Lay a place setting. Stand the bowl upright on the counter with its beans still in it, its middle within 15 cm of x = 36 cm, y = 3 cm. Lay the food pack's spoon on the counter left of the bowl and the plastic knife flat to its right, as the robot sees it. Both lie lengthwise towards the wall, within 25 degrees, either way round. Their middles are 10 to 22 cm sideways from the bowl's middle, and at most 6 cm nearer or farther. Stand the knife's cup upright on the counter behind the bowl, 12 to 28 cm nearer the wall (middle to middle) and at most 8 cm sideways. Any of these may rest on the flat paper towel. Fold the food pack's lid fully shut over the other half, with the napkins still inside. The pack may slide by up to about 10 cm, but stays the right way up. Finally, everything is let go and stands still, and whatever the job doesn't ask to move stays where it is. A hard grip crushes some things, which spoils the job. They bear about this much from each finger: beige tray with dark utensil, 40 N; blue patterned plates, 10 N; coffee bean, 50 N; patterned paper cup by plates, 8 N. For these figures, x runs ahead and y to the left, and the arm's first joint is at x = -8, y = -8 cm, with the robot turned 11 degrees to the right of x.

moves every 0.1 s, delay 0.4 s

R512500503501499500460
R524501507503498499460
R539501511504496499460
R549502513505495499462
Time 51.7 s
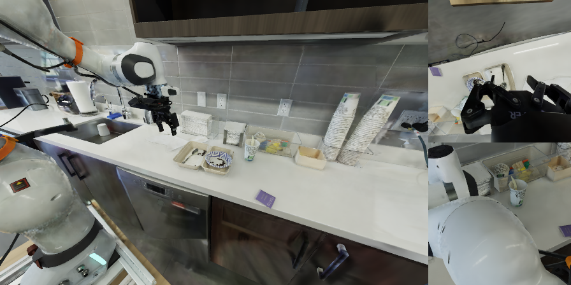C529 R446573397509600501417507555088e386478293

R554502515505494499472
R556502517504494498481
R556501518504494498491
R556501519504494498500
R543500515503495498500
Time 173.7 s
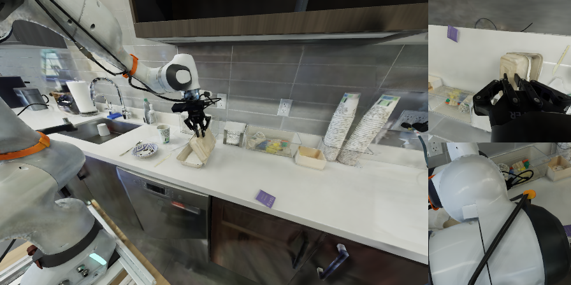C529 R484579406518598494404518522026e400478321

R480511509502503495500
R484510507502504495500
R488511506502504494500
R493510504503504494500
R497509504503503494500
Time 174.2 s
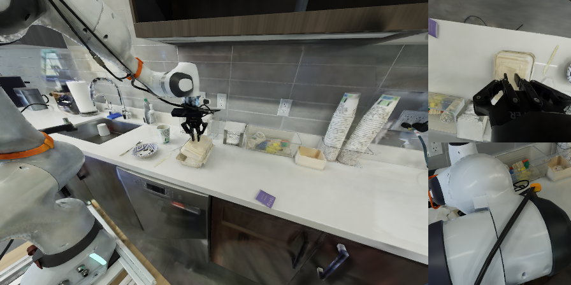C529 R476586410508600495403509521026e405478322

R500506503502503494500
R502504503502503494500
R505502504502503494500
R506502504502503494500
R509500503502503494500
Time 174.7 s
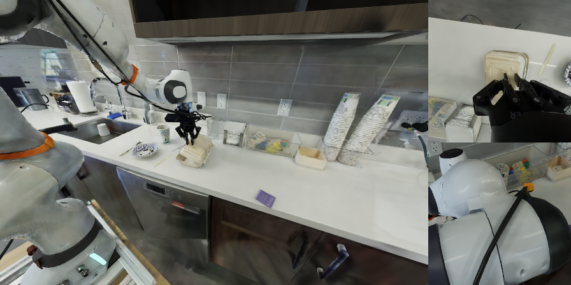C529 R469593411508600495403509521026e404478322

R509500503502503494500
R507503503502503494500
R506505504502503494500
R506505503502502494500
R506505503502502494500
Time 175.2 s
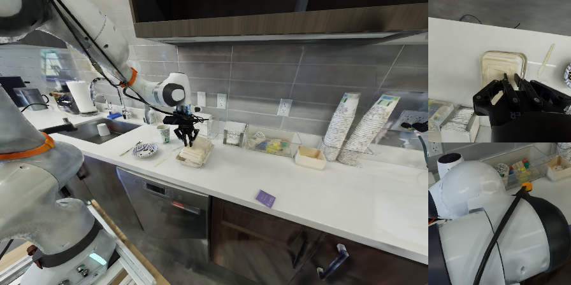C529 R466596412508600495403508521026e405478323

R506505503502502495500
R506505503502503495500
R506505503502503495500
R506505503502502495500
R506505503502502495500
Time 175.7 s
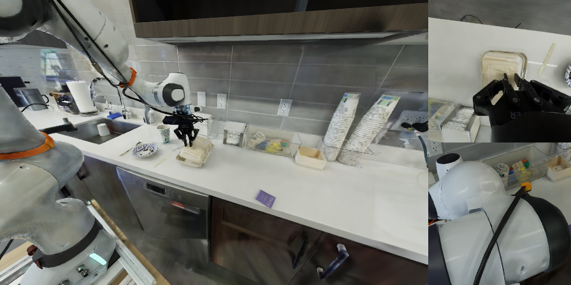C529 R466596412509600495403510521026e405478323

R506505503502502496500
R506505502503502496500
R500496503503502497500
R494486503503502499500
R483469504504502501500
R475453503504502503500
R474438500503502502500
R476429498503502501500
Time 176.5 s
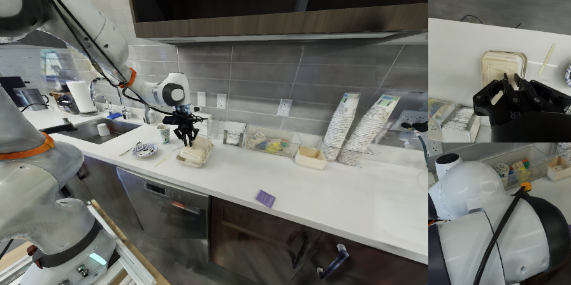C529 R466596412509600495403509522026e404478322

R482434497502502499500
R487444496502502499500
R496462495502502497500
R503475495502502497500
R508484495501502497500
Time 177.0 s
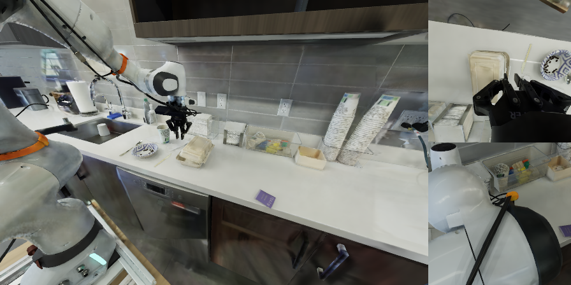C529 R454584415498600499403498523026e395478321

R509488495501502497500
R509488496501502496500
R509488497501502496500
R508489498501502496500
R505491498501501497500
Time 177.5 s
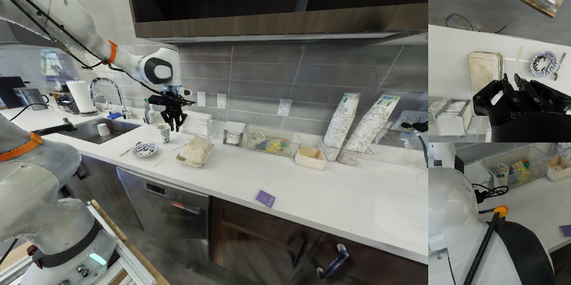C529 R450575414496600499403496522026e387478318

R503495498
R501498499
hold
R500503499
R500503498
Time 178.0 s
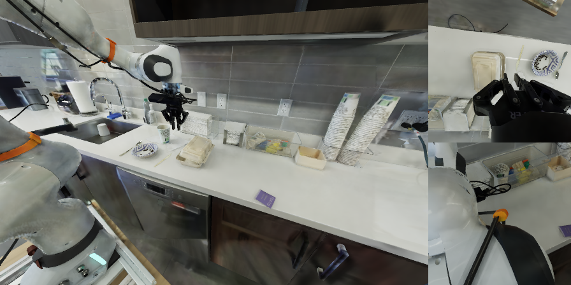C529 R452572414498600501403498524026e386478317

R500503498
R500503499
R500502499
hold
hold
hold
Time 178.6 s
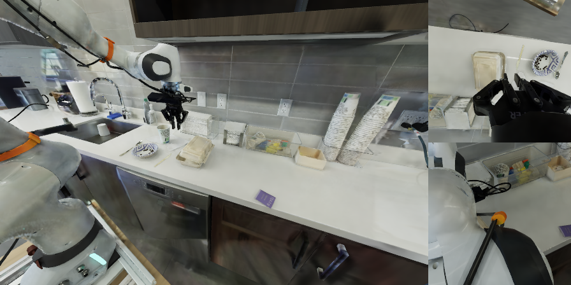C529 R452571414499600501403499524026e385478317

hold
hold
hold
hold
hold
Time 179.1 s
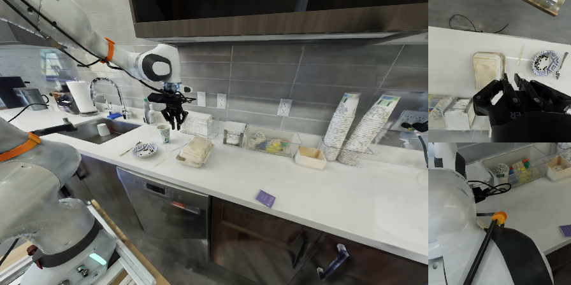C529 R452572413499600500403499524026e385478317

hold
hold
hold
hold
hold
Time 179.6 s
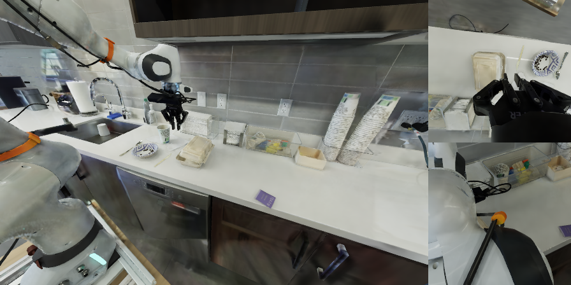C529 R452572413499600500403499524026e385478317

hold
hold
hold
hold
hold
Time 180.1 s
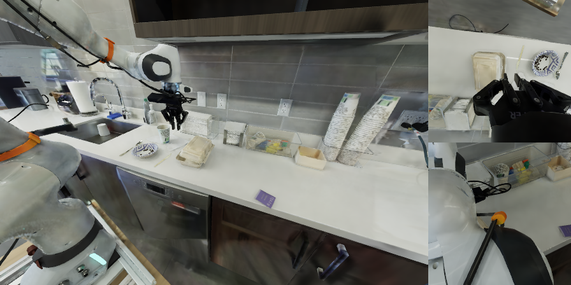C529 R452572413499600500403499524026e385478317

done
